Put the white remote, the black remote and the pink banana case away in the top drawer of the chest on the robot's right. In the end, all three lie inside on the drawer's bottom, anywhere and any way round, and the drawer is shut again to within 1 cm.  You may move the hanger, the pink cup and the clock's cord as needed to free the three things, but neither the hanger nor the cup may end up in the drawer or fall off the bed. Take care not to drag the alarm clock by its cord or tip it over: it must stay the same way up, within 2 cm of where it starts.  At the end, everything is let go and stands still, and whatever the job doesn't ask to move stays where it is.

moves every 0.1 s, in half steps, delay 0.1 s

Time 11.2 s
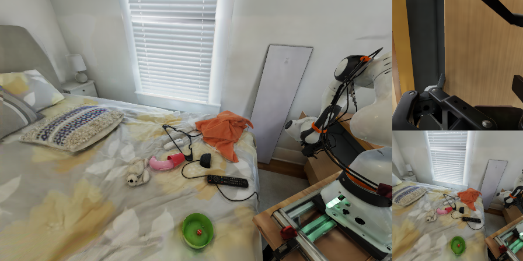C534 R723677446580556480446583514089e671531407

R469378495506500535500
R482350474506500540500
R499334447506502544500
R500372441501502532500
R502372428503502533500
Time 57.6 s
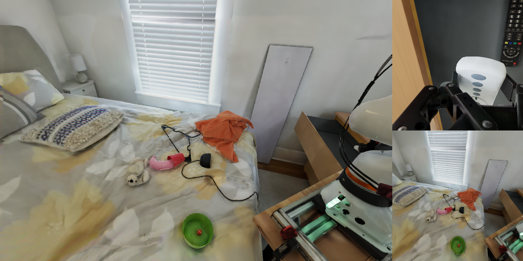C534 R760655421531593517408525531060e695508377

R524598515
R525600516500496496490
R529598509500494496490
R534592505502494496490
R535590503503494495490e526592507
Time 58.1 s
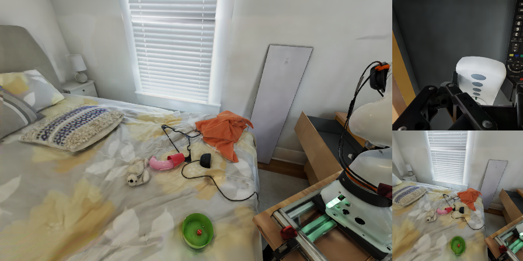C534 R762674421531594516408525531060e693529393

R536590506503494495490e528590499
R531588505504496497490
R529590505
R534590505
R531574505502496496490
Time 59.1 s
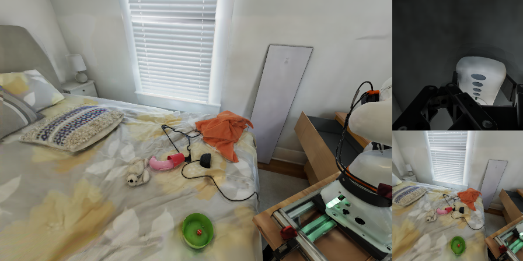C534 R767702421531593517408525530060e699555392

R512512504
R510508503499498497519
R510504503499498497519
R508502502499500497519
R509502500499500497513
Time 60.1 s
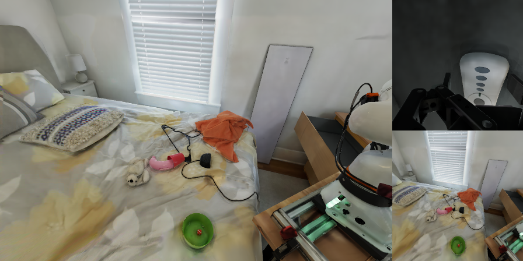C534 R769704421533593517408527529078e700557391

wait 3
R486462492
R474426486
R466382486e467382528
R460350490e461346522
R458326498499500502506
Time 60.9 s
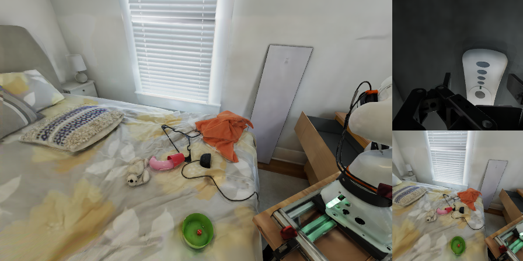C534 R768697421533593518408527529078e698552393

R458360493499500502506
R456360492
R455358491
R458342493494502503500e473326440
R456326497496502503505e475312412
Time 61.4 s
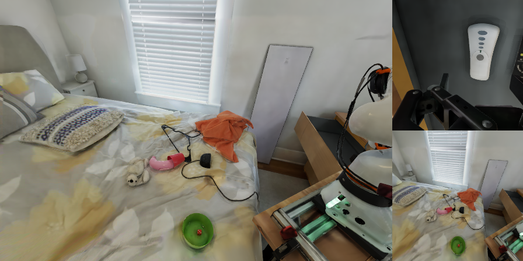C534 R766674423534592519408528528085e695529391

R463362493498504504505
R458362489
R452362483
R449348484
R459378480
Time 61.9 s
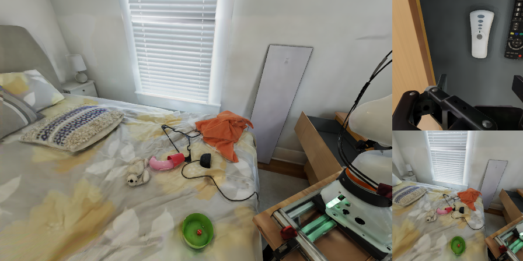C534 R763650427533593518408527529089e693506378

R468414476
R471458473
R476486478
R479498484
R485498485
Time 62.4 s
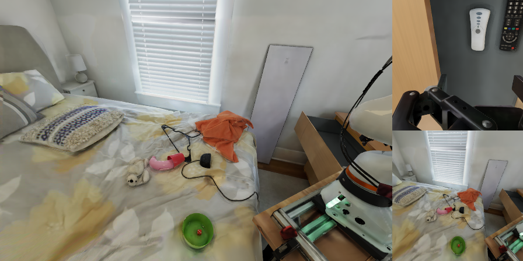C534 R760638425533593518408527529089e690494367

R491494488
R497490494
R500490496
R501492498
hold
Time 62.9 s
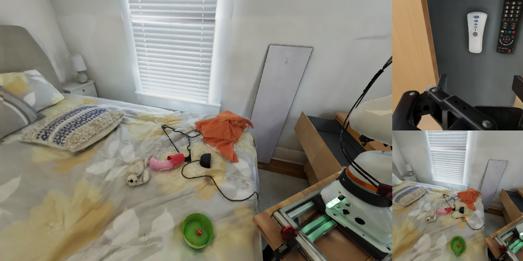C534 R758637424533593518408527528089e689493366

hold
hold
hold
hold
hold
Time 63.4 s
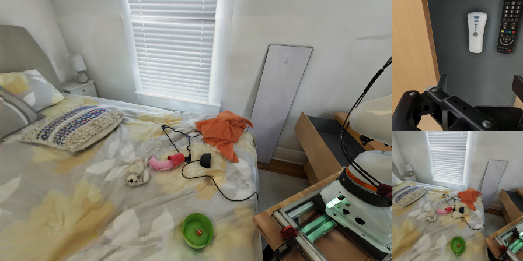C534 R758637424533593517408527529089e689493366

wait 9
R500502509e499504506
R495502527499496497500e495504513
R483500557497490496500e488508526
R472496594498484495500e480510541
R456494631497480494500e471514557
R435494663495474493500e460520569
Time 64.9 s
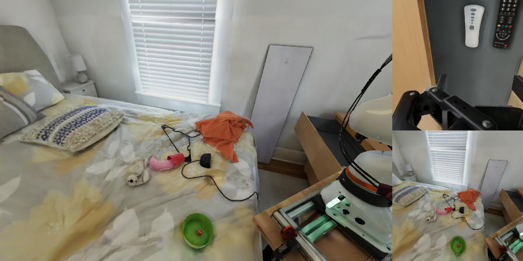C534 R754636431533592519407528524089e686493369

R411494690493468492500e450524580
R380492710493462492500e437528587
R347492724493458492500e424530591
R307492730495454493500e409534592
R360498663496466495500e434528567
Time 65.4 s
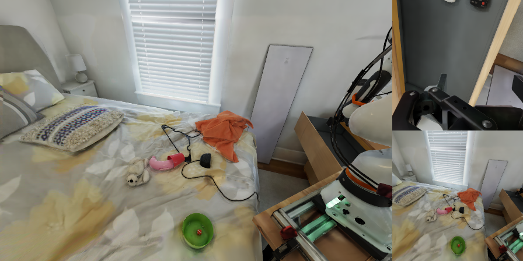C534 R731633468533591523406533503089e675495382

R332498659496464495500e425530564
R290494662496458495500e410532561
R338496624495466497500e431528547
R272494631494460499500e405530549
R213494627494454499500e385534545
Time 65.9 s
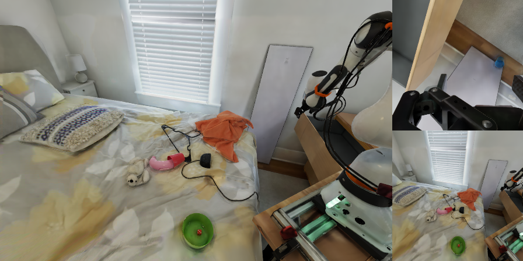C534 R692630498529591529409535480089e658499393

R278498596496464500500e410530536
R218498584495458502500e390534531
R169496562492452502500e372538522
R247498543494462503500e405532517
R191498517491456504500e383534507
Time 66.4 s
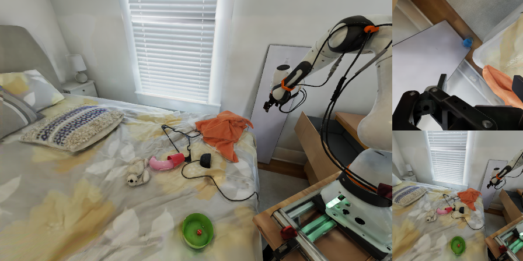C534 R636627513520592533417533456089e637502397

R147496484490448506500e370538493
R234500483491460504500e403534495
R186500446490454506500e384536483
R300504462491468504500e426530490
R243502425489460508500e408534477
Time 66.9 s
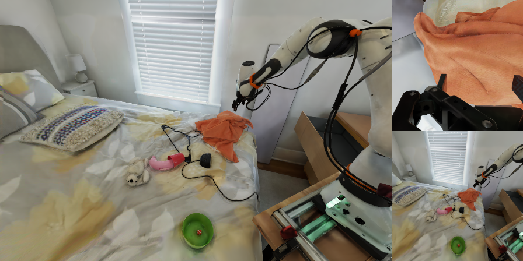C534 R576625507508595532431528433089e615506395

R192498377486450509500e390538459
R254500396487460507500e413532467
R224498351485454506500e401534451
R219498317485450508500e400538441
R295502362487460507500e427532458
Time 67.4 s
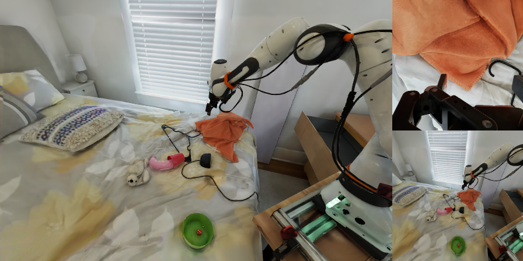C534 R525622483497597525450520416089e598509386

R288500329485458508500e423534445
R291500305483454507500e424536439
R348502356487464507500e444530456
R343500331487462507500e443532446
R354500321485462506500e446532444
